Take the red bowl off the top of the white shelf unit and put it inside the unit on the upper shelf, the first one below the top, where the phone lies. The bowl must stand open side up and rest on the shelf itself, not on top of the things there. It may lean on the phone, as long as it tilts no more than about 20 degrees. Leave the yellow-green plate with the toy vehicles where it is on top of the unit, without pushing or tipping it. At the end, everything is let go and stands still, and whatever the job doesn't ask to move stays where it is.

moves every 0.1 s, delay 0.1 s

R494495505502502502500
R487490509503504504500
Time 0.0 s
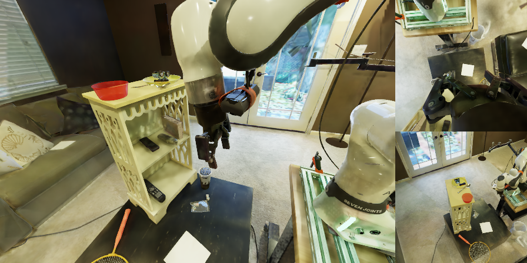C531 R516572329521597488450500414085e615469324

R475481519506508509500
R465473528509511512500
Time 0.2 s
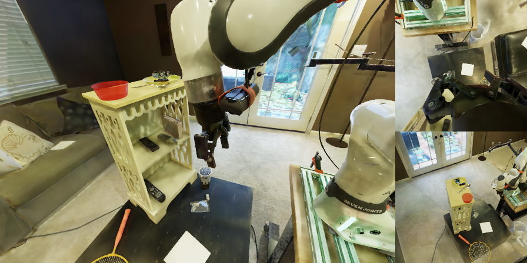C531 R514571329519598488448500414085e615469324

R458466536512514515500
R454461540513516517500
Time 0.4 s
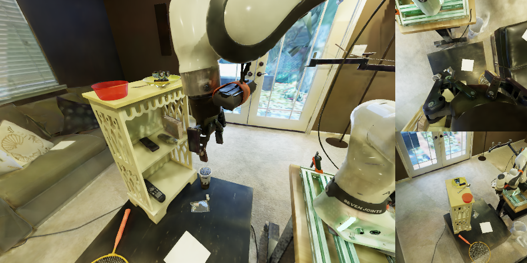C531 R509568333512599491444500417085e615469324

R453459541514517518500
R453458541514517518500
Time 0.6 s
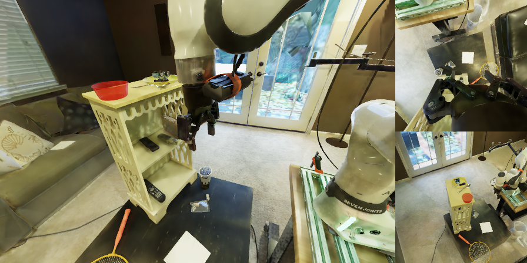C531 R502563338503600497438500422085e615469324

R453458540514517517500
R452458540514517517500
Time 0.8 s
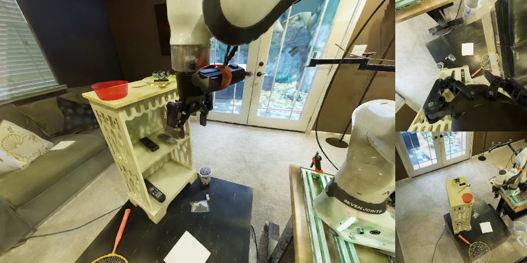C531 R495557344494600504432499427085e615469324

R449458541514517517500
R446459542513517518500
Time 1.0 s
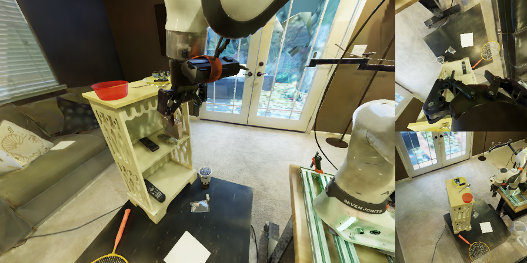C531 R488550350486598512426498433085e615469324

R443459542512517517500
R442460543512516517500
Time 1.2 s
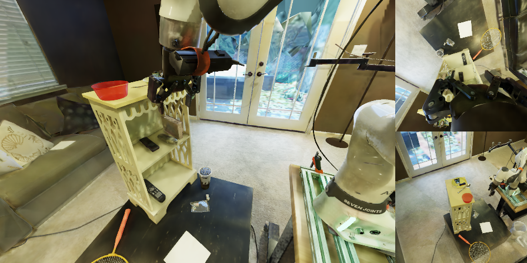C531 R481544355479596520421495439085e613469324

R440459543511516516500
R439459543511515516500
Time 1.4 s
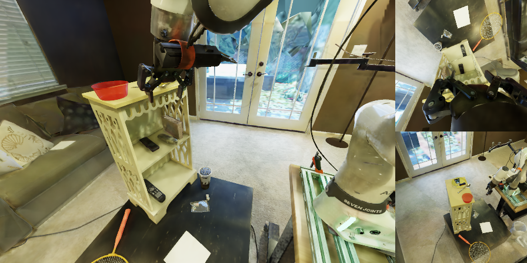C531 R474537361473592528417492445085e610469326

R440460542510514515500
R441461541509513514500
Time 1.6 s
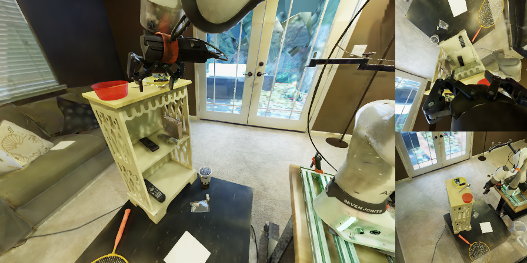C531 R466531367468588536414489450085e606470328

R447465537507511512500
R451469533506510511500
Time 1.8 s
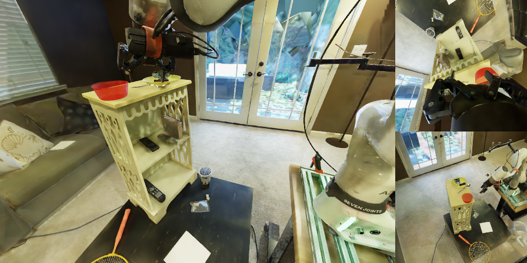C531 R459526373465584542412485455085e601471330

R461476526504508509500
R470482521503507507500
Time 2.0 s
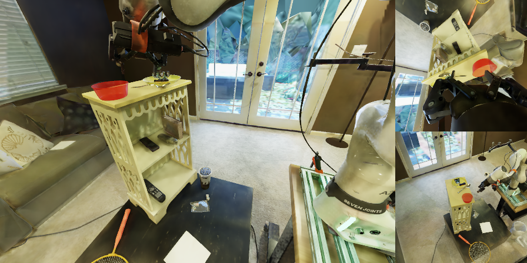C531 R452521377462580546411482458085e596472333

R481489513502504504500
R489493508502503502500
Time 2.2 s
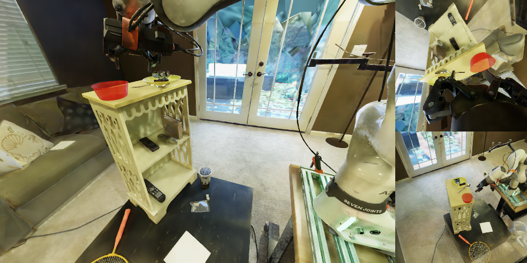C531 R448519380460578548411479460085e593474334

R494496504
R497497502
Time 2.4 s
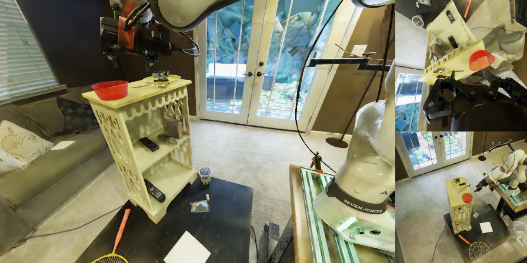C531 R446518381460577549411478461085e592474335

R499498502
R500498502
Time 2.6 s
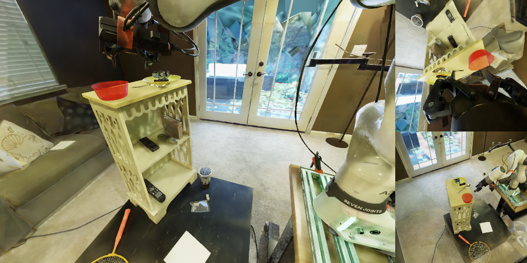C531 R446518381459577549411478461085e592474335

hold
hold
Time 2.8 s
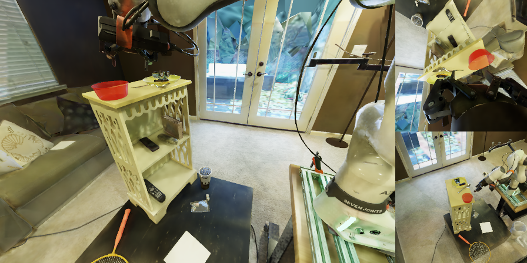C531 R446517381460577550410478461085e591474335

hold
hold
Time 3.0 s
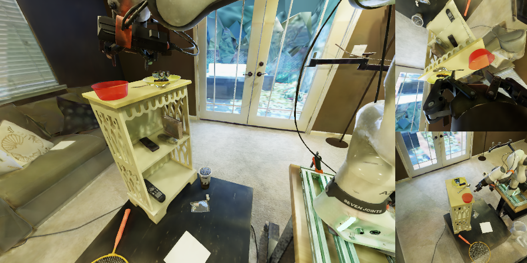C531 R446517381460577550410478462085e591474335

hold
hold
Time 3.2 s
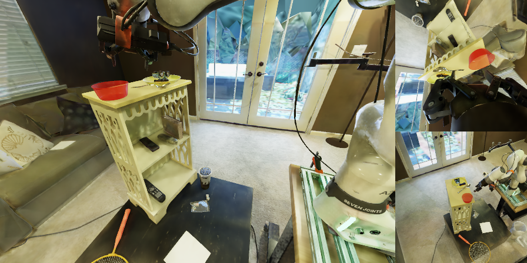C531 R446517381460577550410479462085e591475335

hold
R494507503
R489514507
R483523512
R478528515
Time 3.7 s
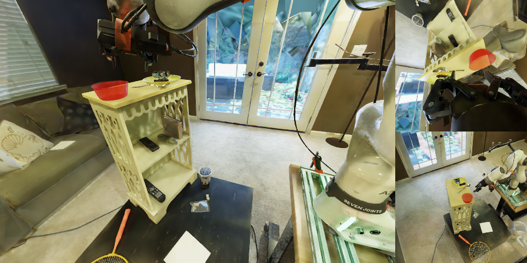C531 R445519382461577551410479462085e590475336

R476530518
R475530521
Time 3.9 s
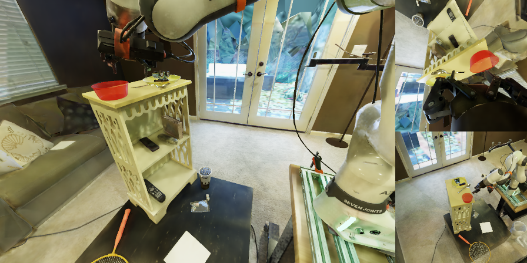C531 R443524384463578551409480463085e587477338

R477526520
R480522518
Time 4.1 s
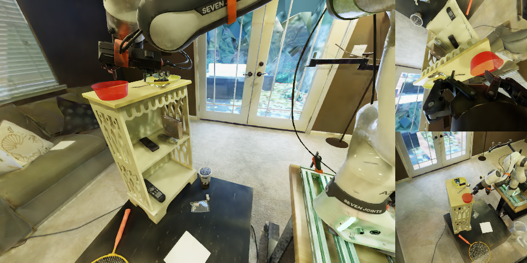C531 R440529387463578551409481463085e584478339

R484515514
R487510510
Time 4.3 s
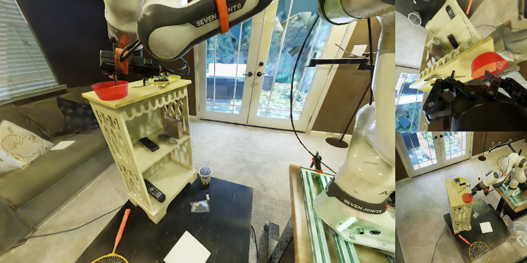C531 R438533389463578551409481463085e581480341

R490504506500499503460
R493500504500499503460
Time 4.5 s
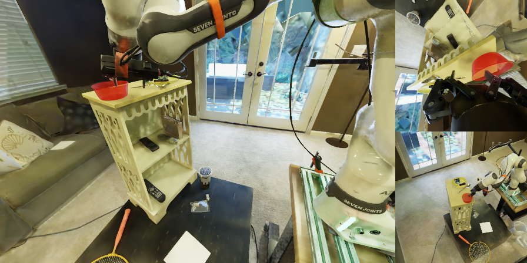C531 R437535391463578551409481463084e580481342

R494498502500499503460
R495498502500499502460
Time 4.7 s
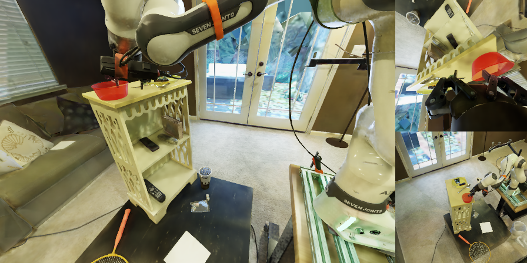C531 R436535391463578551409480464068e579481342

R496499501500499502460
R496499501500498502460
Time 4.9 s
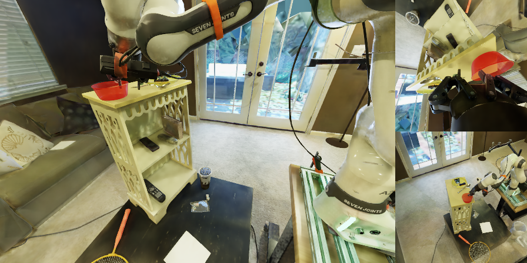C531 R436534391463578551409480464050e579481342

R496500501500498502460
R498500501500499501465
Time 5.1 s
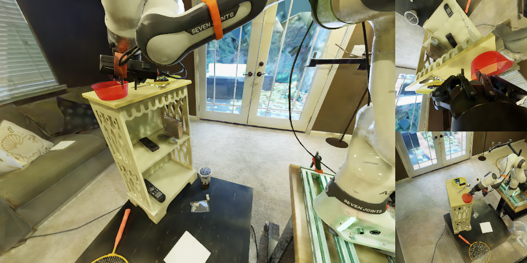C531 R436534391462577550409479463031e579482342

R500501500500499500474
R501501499500499500484
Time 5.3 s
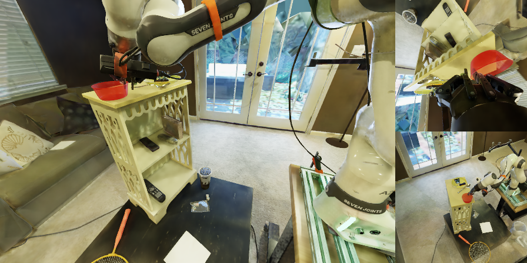C531 R435534392461577550410478463013e579482343

R501501498500499500493
R502501498500499499494
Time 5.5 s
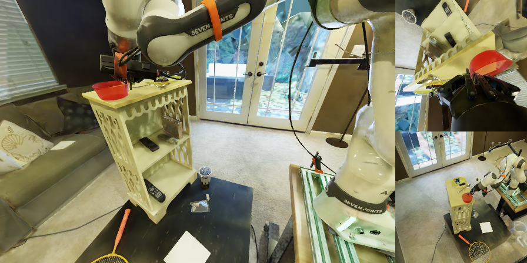C531 R435534392461577550410478463007e579482343

R502501498500500499494
R502501498500500499494
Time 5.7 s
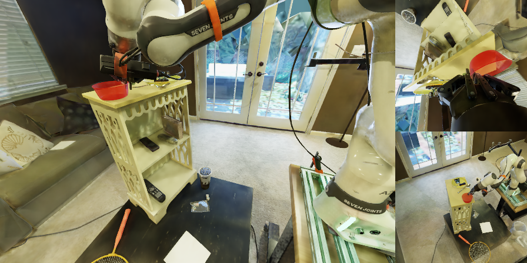C531 R435534392461577550410478463007e579482343

R502501498
R502501498
R502501499
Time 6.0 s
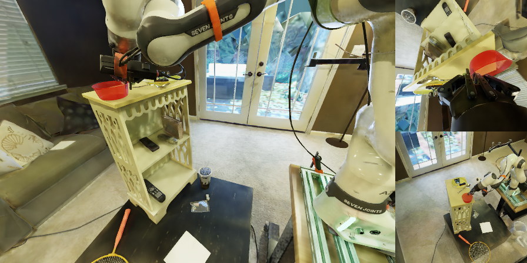C531 R435534392460577550410478463007e579482343

R502501499
R503496499
R503491499
R503483500
R503474500
R503471501
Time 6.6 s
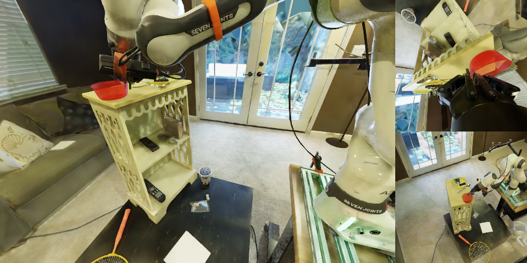C531 R435533391460577550410479462007e579482342

R503471501
R502479501
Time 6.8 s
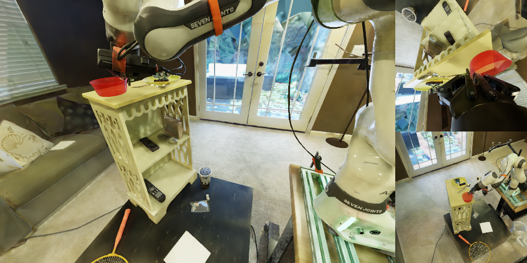C531 R435530391460577551410479462006e579481342

R502487501
R501492500
